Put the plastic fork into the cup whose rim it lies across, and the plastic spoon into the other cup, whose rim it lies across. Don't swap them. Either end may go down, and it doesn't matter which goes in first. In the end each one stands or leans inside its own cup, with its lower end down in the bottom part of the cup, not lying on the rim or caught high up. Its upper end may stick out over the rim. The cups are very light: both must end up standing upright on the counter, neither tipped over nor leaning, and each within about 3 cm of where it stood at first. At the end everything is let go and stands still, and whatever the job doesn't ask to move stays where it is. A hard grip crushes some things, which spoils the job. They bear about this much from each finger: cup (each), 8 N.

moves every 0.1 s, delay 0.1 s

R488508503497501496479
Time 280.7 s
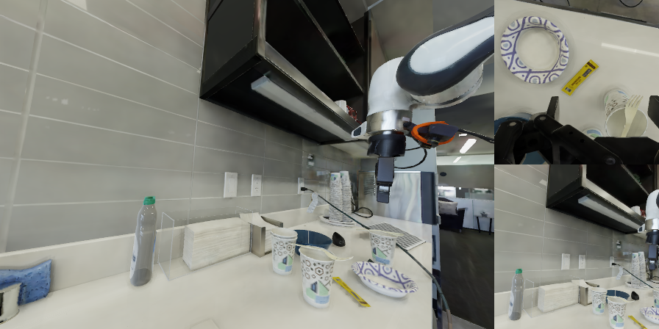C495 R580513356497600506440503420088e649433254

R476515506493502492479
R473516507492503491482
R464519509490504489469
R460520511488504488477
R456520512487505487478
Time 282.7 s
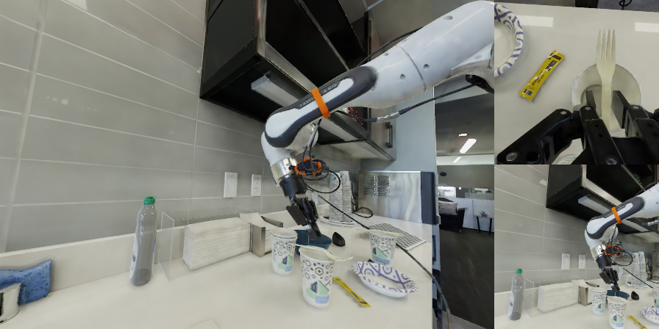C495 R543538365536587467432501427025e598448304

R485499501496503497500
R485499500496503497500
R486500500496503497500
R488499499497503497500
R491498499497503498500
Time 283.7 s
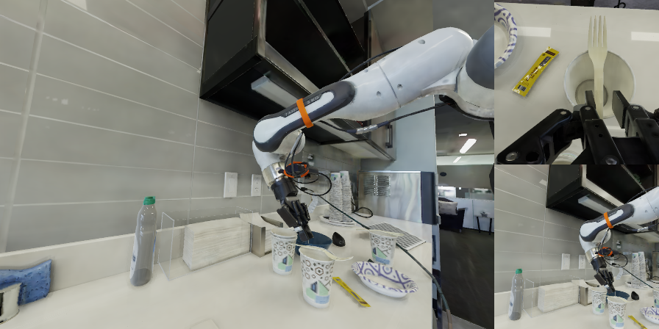C495 R539540366539584462430500428025e592456309

R497498498
R498500499
hold
hold
hold
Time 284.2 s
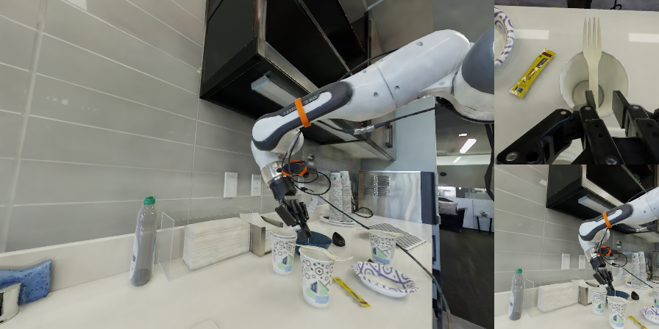C495 R538539365539583461429500429025e591456310

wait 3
R505507498
R510515495
R512521494
R514526494
R512522496
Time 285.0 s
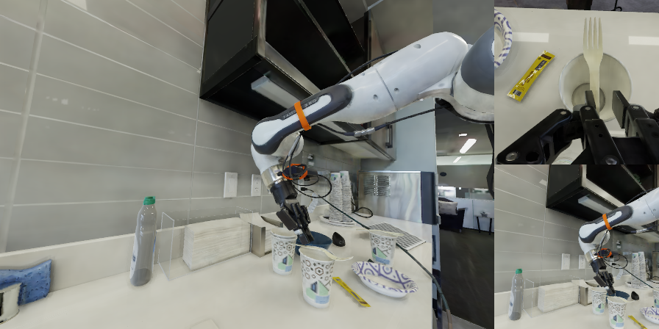C495 R539542364540582460429500429025e591457310

R511517497
R509510498502501502500
R507505500503500503500
R506502500503500503476
R506500500503500503476
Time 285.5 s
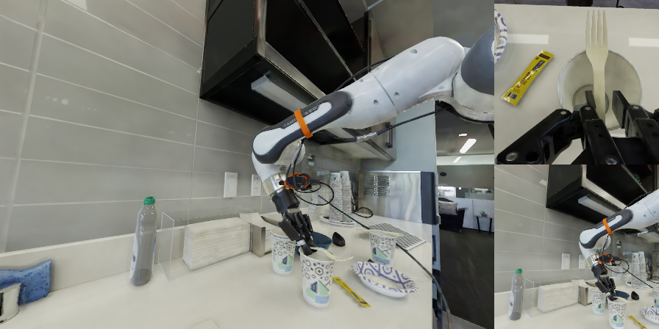C495 R540548363541582459429500429023e591456310

R506500500502500502479
R506500500502500502489
R506501499501500502490
R506502498501500501490
R504503498500500500490
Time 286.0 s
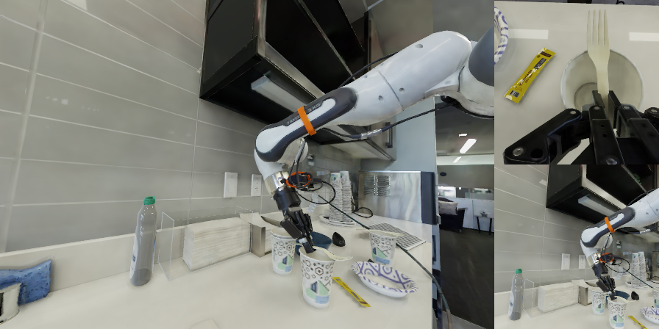C495 R541547364538584461429500430010e593455309

R502503498
R500502499
hold
R498501501
R498493501502499502491
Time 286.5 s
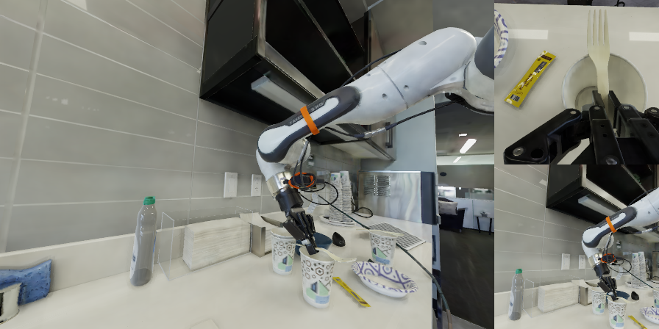C495 R542547363538584461429500430010e594453308

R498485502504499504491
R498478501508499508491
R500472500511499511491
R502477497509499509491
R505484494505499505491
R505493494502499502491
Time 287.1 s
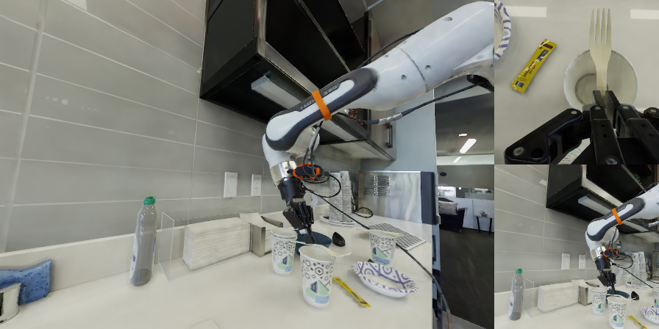C495 R540541365530590469429500430006e599447303

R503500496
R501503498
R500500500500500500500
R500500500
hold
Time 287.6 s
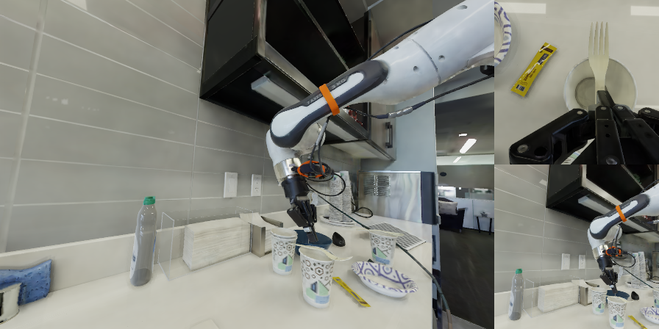C495 R542540363529591470429500430000e601445301

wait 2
R499498501
R499498501
R499499500498500498524
R499500500495500495524
R499505500492500492520
R498511501490500490512
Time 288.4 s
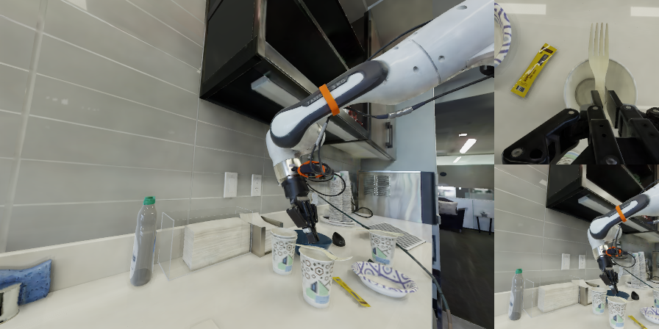C495 R542540363530590469429500430018e601445301

R496518503491501491500
R495522504492501492500
R496519504494501494500
R497514503495501496500
R497506502497501497500
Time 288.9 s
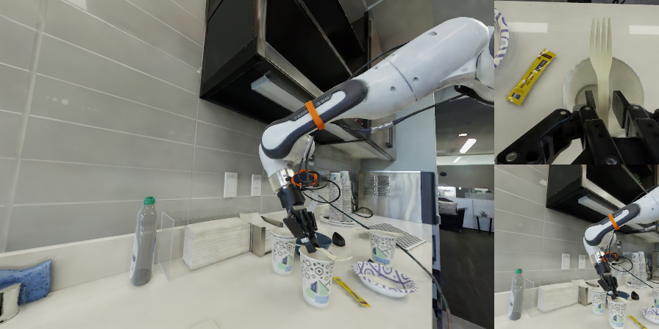C495 R542547363536586463429500430025e596451306

R498501501497501498500
R498498501497501498476
R498498501497501498475
R498498501497501498479
R499499500497501498489
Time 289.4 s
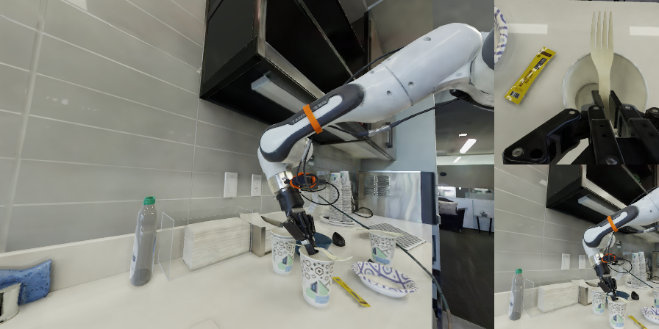C495 R542548363537585463429500430011e595452307

R498500501498501498490
R499501502499500499490
R499501501499500499490
hold
hold
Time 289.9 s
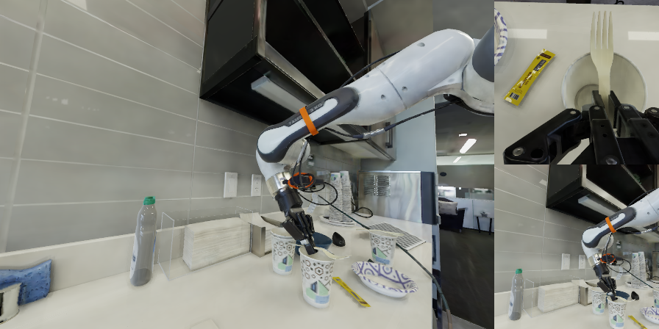C495 R542548363538584461428500430011e594454309

hold
hold
R500492500502500502490
R500484500504500504490
R500476500509500508490
R500471500513500512490
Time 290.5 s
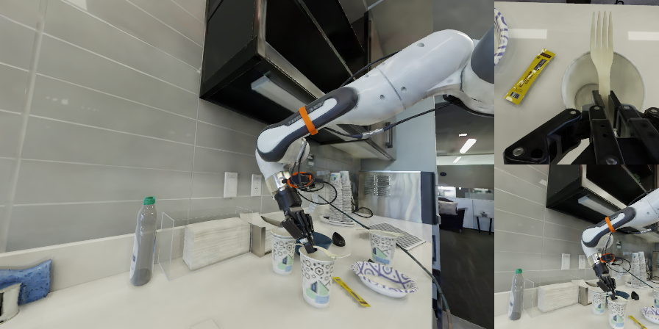C495 R541546364537584461428500430011e594453308

R502477497512500511490
R506485493508500507490
R507495492505500504490
R505503494503500503490
R503506496503500502490
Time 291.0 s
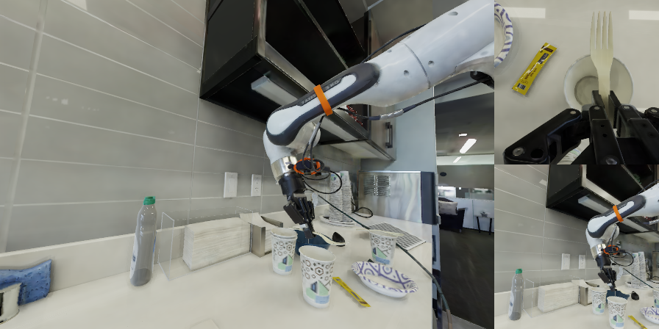C495 R541538365530590468428499430011e600447303

R503506497503500502490
R503503496
R503500496
R503499496
R502499498
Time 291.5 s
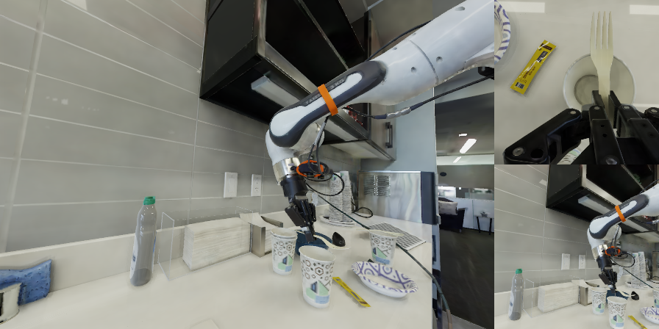C495 R541540364528591470428499430011e601445301

hold
R500502502
R499502502
R499502503
R499501503
R499501503
R499501503
R499501502
R499501502
R497496504505504504490
R496490507509508508490
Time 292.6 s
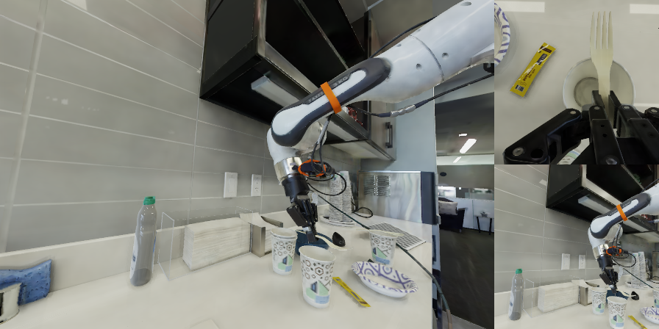C495 R541540363528592471428500431011e603444300

R496484507514511512490
R499479504516513514490
R501478500517514515490
R503480497518515515490
R505485496518515514490
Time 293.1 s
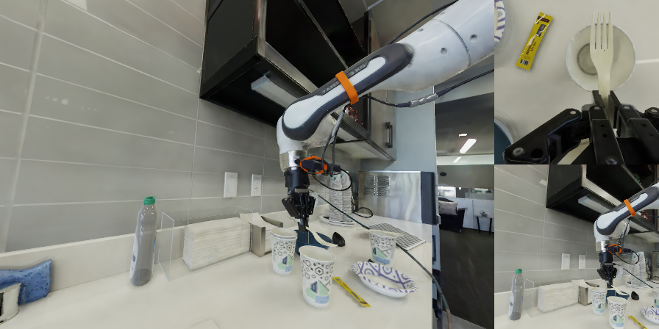C495 R537535371512598487419502441011e608439294

R506490496519515513490
R509494497520514512490
R511497498521514510490
R513499496522514509490
R514500495522514509490
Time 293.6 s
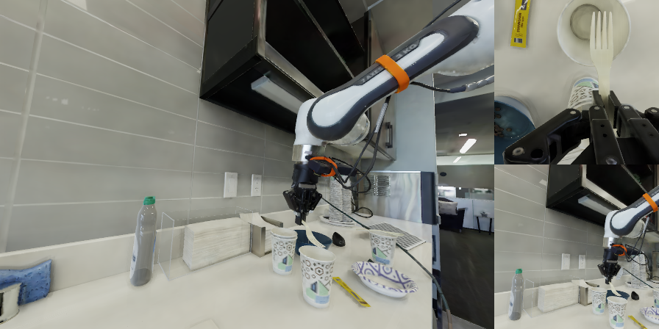C495 R536532375495599512409500459011e619433284

R514502490522514508490
R515505487522514507490
R516509483523514506490
R518512481523514506490
R518517479523513505490
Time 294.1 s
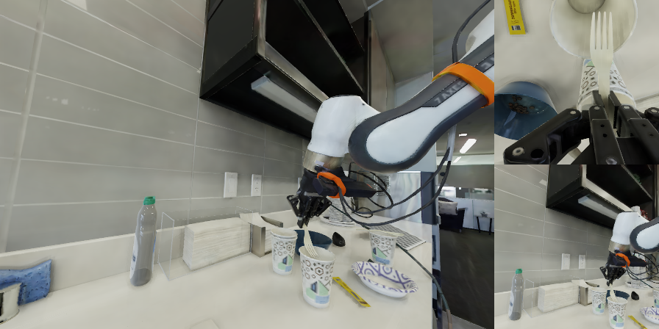C495 R537534375491590542403501477011e625431276

R518519479523514504490
R515513484516510503490
R512512487514509502490
R511509491513508501490
R512509494514508500490
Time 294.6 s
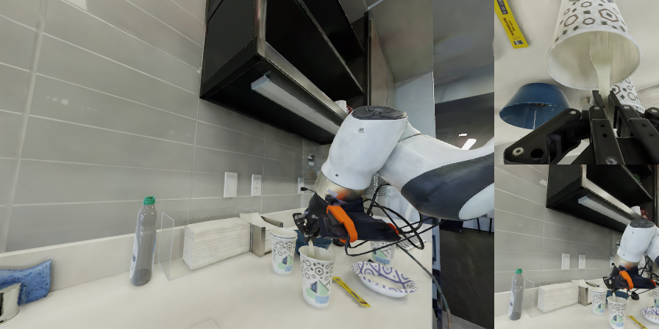C495 R540542368494578562400499491011e625431272

R512508495512507499490
R510508498509505498490
R509508500507504498490
R509508502506504498490
R509508502506504498490
